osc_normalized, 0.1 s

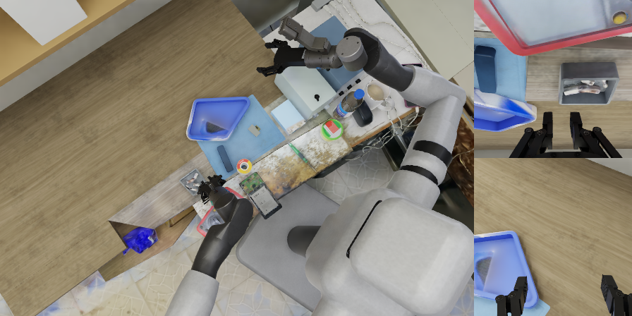R 471 -334 225, 80 21 -57, 25 -97 0, 72. L 431 46 70, 48 -17 -86, 34 94 1, 18. Camera 288 112 1173, 9 -16 -98, -84 -54 1

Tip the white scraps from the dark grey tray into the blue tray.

[0.000, 0.000, 0.000, 0.000, 0.000, 0.000, -1.00, -0.001, -0.003, 0.001, 0.000, 0.000, 0.000, 0.52]
